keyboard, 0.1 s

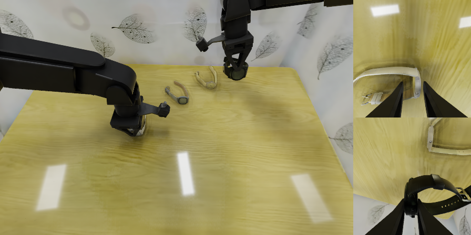R 180 332 374, 28 92 -29, 8 28 96, 18. L -131 419 205, -6 99 -16, 1 -16 -99, 29. Base. Camera 443, -1 86 51, 100 1 0

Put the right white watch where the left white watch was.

R> x18 L> a1 r4 s1 k1 q1
